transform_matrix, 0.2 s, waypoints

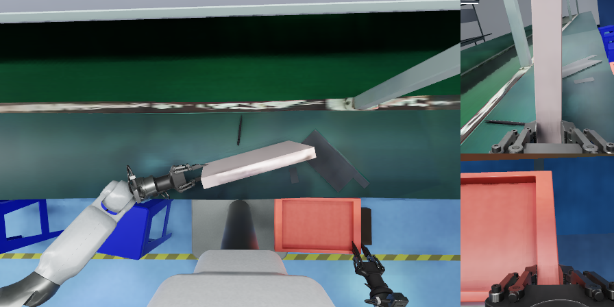R -33 -448 -42, 57 -1 -82, -2 -100 0, 28. L 261 108 76, 28 -92 -26, -95 -24 -19, 30. Camera 296 0 849, 2 4 -100, -1 -100 -4
right matrix: 0.822 -0.019 0.570 -0.033 -0.013 -1.000 -0.014 -0.448 0.570 0.004 -0.822 -0.042; gripper: 0.028
left matrix: -0.114 -0.953 0.280 0.261 -0.299 -0.236 -0.924 0.108 0.947 -0.189 -0.258 0.076; gripper: 0.030

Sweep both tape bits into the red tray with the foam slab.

right matrix: 0.816 -0.009 0.578 -0.006 -0.010 -1.000 -0.002 -0.437 0.578 -0.004 -0.816 -0.041; gripper: 0.000
left matrix: -0.086 -0.971 0.221 0.265 -0.276 -0.190 -0.942 0.103 0.957 -0.142 -0.251 0.067; gripper: 0.000
